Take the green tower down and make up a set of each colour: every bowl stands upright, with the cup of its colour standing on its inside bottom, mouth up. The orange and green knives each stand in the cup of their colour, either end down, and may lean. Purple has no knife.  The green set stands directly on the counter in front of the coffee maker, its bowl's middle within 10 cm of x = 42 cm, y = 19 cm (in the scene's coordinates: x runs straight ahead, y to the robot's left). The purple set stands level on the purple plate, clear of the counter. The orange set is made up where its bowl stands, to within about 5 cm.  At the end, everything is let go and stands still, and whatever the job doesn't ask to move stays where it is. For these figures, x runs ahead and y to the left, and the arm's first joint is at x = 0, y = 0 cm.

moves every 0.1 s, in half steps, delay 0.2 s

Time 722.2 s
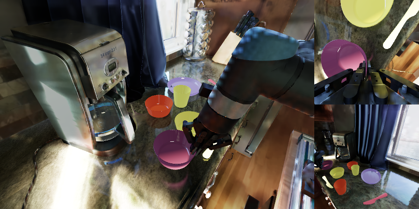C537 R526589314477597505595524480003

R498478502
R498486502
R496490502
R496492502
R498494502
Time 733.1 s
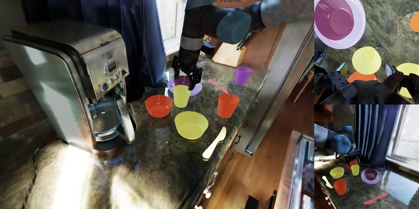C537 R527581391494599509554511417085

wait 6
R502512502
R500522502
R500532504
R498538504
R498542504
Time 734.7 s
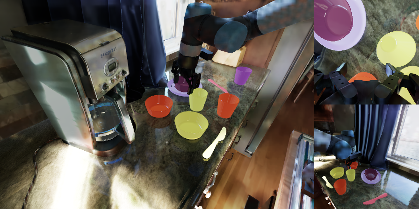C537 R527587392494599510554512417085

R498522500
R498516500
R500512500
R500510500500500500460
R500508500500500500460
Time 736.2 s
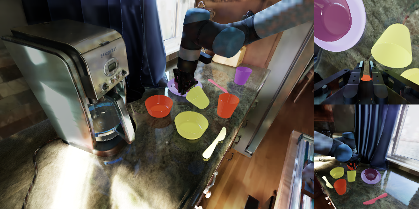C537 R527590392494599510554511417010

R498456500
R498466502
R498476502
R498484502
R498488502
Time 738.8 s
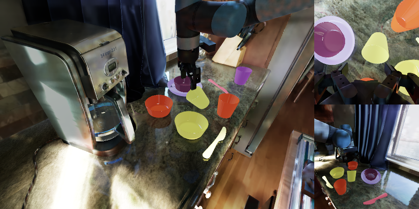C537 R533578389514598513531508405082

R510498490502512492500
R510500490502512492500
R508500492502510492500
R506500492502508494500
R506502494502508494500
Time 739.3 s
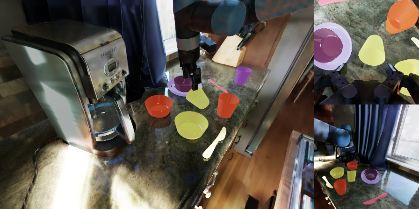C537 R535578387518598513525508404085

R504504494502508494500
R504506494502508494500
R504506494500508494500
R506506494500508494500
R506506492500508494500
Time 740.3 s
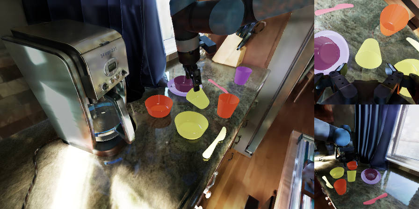C537 R537578386525596512516508402085

R502506496
R500506496
R500504498
R498504498
R498504498
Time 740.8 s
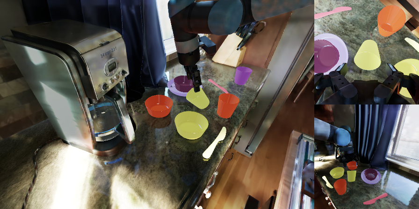C537 R538578385527595512513508401085

R498504498
hold
hold
hold
hold
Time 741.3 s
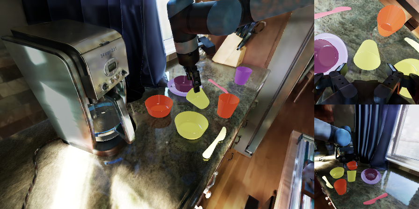C537 R538579385528595511513508401085

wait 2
R504510502
R506520502
R510532504
R512540504
R514544506
R516546506
R516546508
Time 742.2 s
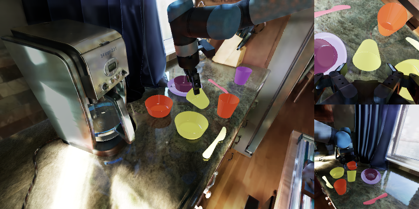C537 R538582385528595512514508401085

R518546507
R518546507
R516546508
R514538506
R512530504
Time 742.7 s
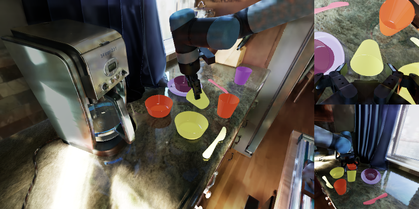C537 R540588386528595512514508401085

R510522504
R508516502
R506510502502500500460
R506508502502500500460
R506506502502500500460
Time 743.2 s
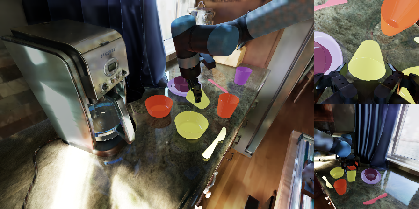C537 R541592386528595512514508401085

R504504502
R504498500500500500460
R504492500500500500460
R504482500498500500460
R504472500500500500460
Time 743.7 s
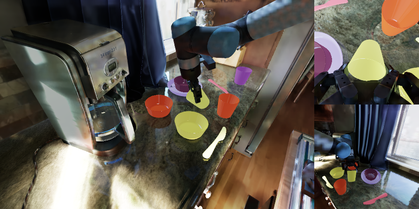C537 R541593387528595513514509401073

R502464500
R500458500
R500454500
R500452502
R498452502
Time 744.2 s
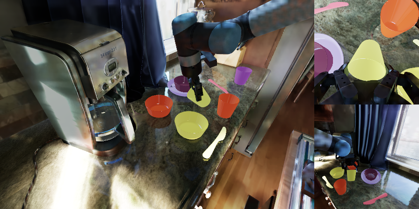C537 R542590386528595512514509401073

R498450502
R498460502
R498470500
R500480500
R500486500
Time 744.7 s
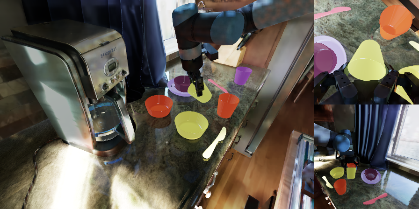C537 R542584387528595512514509401073

R500490500
R498490502
R498492502
R498494502
hold
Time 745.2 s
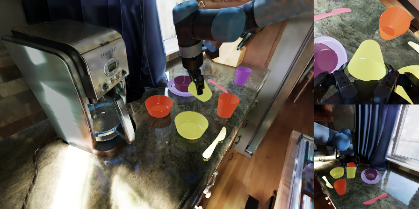C537 R542582386528595513514509401073

hold
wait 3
R498498490498502506490
R489488464499504520490
R476474429497506544490
R461454389496508568490
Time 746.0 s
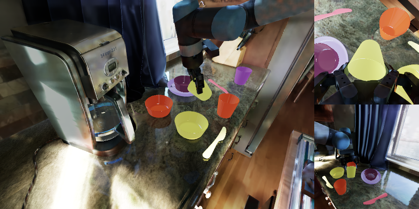C537 R541581386527595513514509401073

R448436356495506588490
R439420334495502600490
R439412328495498602490
R447414338497494594490
R460430369496494574490
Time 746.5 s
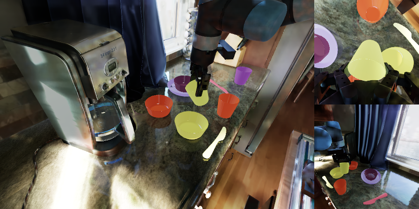C537 R536575373498599511507511401073

R475454411498494550490
R486474446499496530490
R493488472500498514490
R498496486500500506490
R500500494
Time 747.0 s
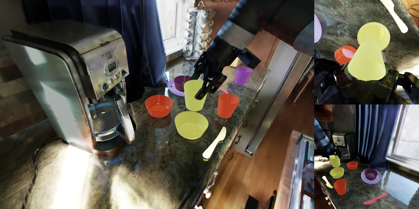C537 R529564352458591508505512401073

R500504496
R500504498
R500504498
hold
hold
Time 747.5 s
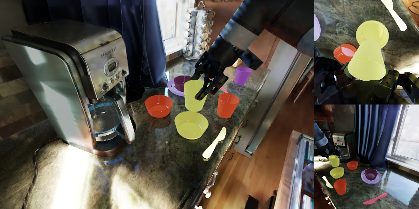C537 R529564351457590509505512401073

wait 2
R500512500
R500522502
R502532502
R502540502
R502544500
R502546500
R500546502
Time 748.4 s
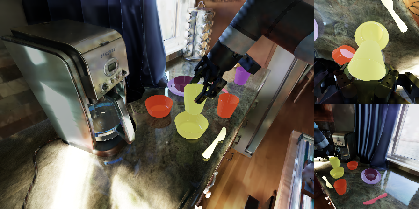C537 R529567351457590508505512401073

R500548502
R500548502
R500548502
R502548502
R502546502
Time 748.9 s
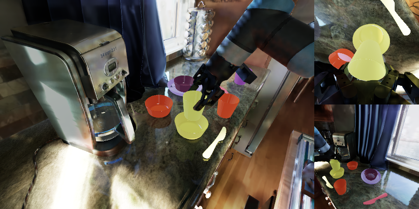C537 R529574351457590508505512401073

R502546500
R502546502
R500546502
R500548502
R500546502
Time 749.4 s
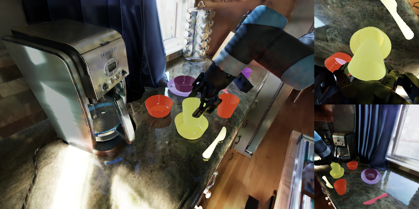C537 R529581351457590508505512401073

R500544502
R502538502
R502532502
R502524502
R500520502
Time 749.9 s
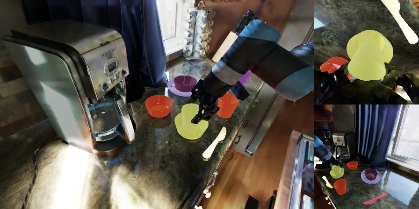C537 R529588351457590508505512401073

R500514502500500502514
R500510502500500502512
R500506502500500502512
R502504502500500500512
R504498502500500500512
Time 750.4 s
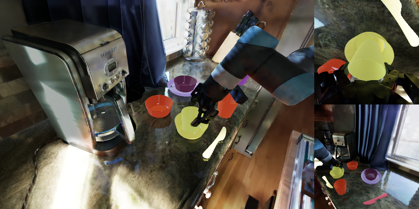C537 R529590351456590508505512401073

R506492502
R510482500
R514472500
R518464497
R520458497
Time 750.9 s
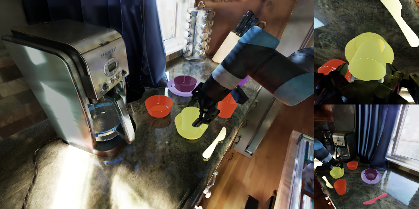C537 R530590351456590508505512401085

R520454499
R520452499
R514462500
R510472500
R506482502
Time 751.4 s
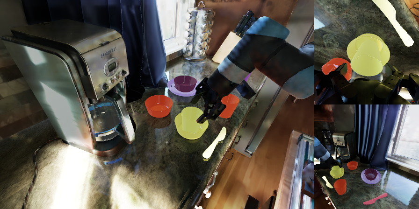C537 R533585350456590508505512401085

R502488502
R500492502
R500492502
R500494502
R500496502
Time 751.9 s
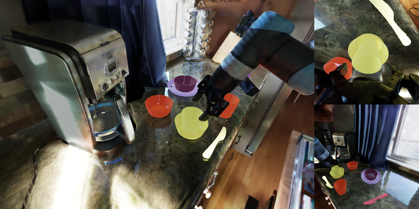C537 R534583350456590508505512401085

hold
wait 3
R512502514500504494500
R552506548499516480500
R607508589499530460500
R666506619496544442500
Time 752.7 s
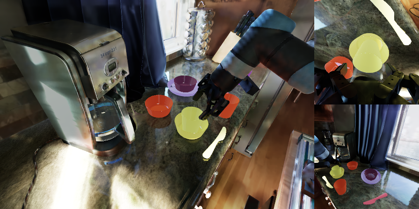C537 R534582350456590508505512401085

R710496630494550428500
R722486617494550426500
R693480588494542438500
R638482556495528456500
R585486531497518474500
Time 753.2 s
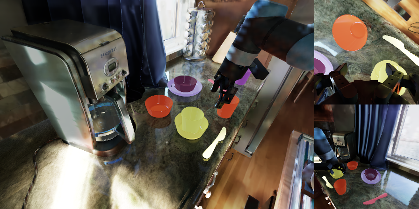C537 R557583367486598513488511401085

R546492515498508486500
R522496507500504492500
R510498504
R506500502
hold
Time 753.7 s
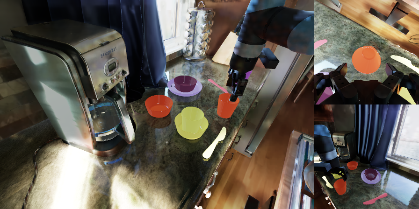C537 R571581372502599512480512403085

hold
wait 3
R498512500
R500522500
R500532502
R500538502
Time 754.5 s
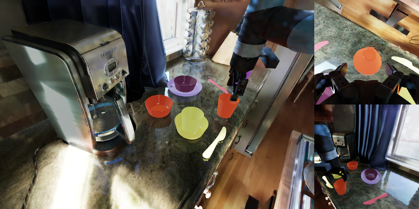C537 R571581373503599512480512403085

R500540504
R500542504
R502534502
R502532502
R502530502
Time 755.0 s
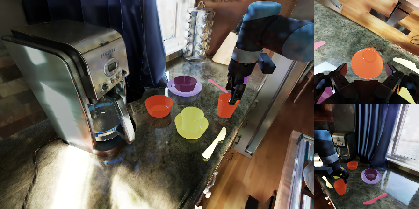C537 R571586373503599512480512403085

R502528502
R502526502
R502522502
R500516502
R500512500
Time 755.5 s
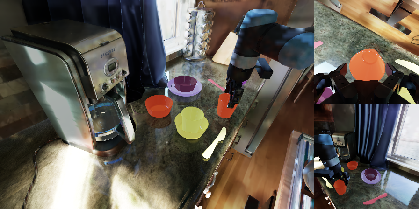C537 R571590374503599512480512403085

R500508500498500502460
R500506500498500502460
R502506498498500502460
R502504498
R502498498500500500460
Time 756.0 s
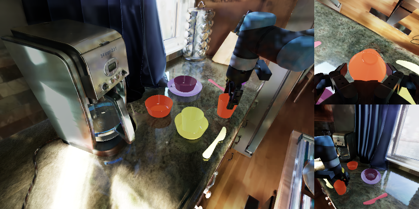C537 R571591374503599512480512403085

R502492498500500500460
R502482498500500500460
R500474498500500498460
R500464500
R500458502
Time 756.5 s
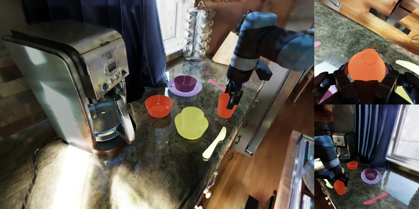C537 R572591374502599511480512403073

R500466502
R498474500
R498482500
R498488500
R498492500
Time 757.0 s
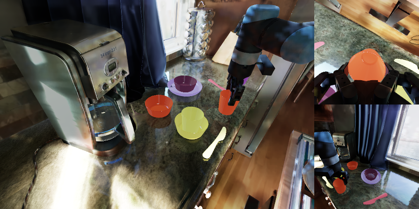C537 R572587374503599511480511403073

R498492500
R498494500
R498496500
hold
hold
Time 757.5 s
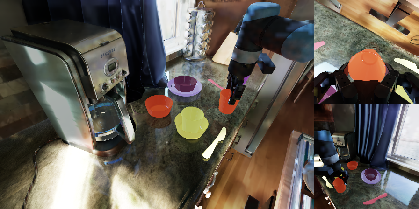C537 R572586374503599511480512403073

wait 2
R488496506500496500490
R453480521500488500490
R399458541500474500490
R334440557500460500490
R270430563500446500490
R303444550500454500490
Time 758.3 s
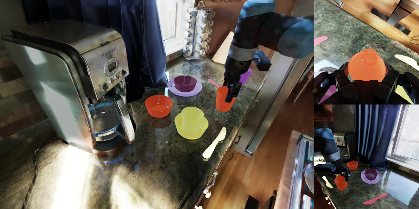C537 R566583376502599512484512402073

R265450537500448498490
R242460518500446498490
R292472506500458498490
R278480491500456498490
R293490478500460498490
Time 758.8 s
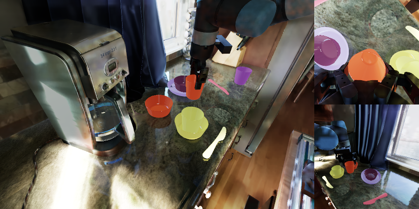C537 R534574384499599513510513401073

R325496473500466498490
R373500478500474498490
R421504484500484500490
R458504491500492500490
R480506495
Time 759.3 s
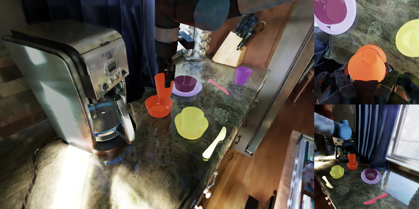C537 R507571382498599513527513405073

R492504498
R496504500
R498504500
hold
hold
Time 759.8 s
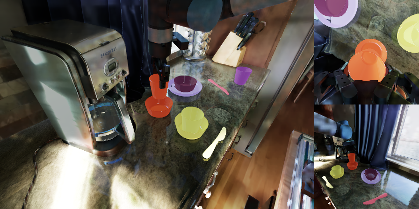C537 R502571380497599513531513406073

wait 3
R502510500
R502522500
R502532500
R502540500
R502544500
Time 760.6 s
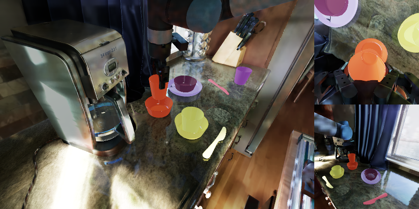C537 R502572380497599513531513406073

R502546500
R502548500
R502548500
R502550500
R504550500
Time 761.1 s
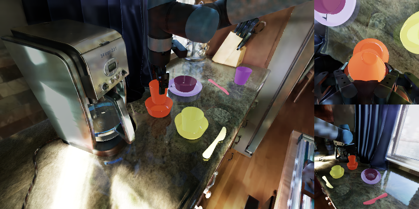C537 R501578381497599513531513406073

R504548498
R504546498
R504540498
R502534500
R502528500
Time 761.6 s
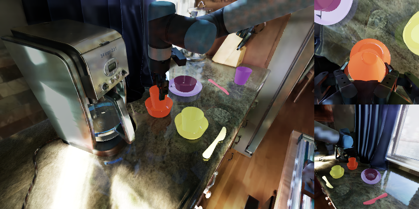C537 R502584381497599513531513406073

R502522500
R502518500498500498514
R504514498498500498512
R504510498498500498512
R504506500500500500512
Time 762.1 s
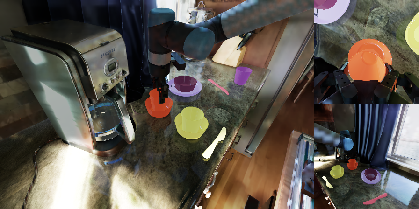C537 R501588381497599513531513406073

R504500498500500500512
R504494498
R504482496
R504470496
R504458496
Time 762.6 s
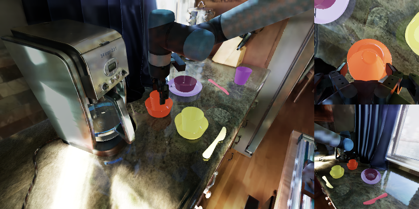C537 R502589380497599513531513406085

R502450494
R502446494
R500444494
R500444496
R500444496
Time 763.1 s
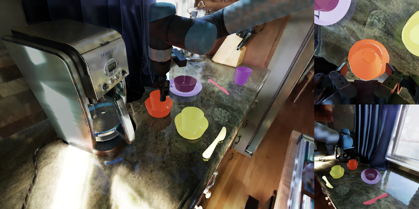C537 R502585380497599512531512406085

R500442498
R500442498
R500442498
R500442498
R500442498
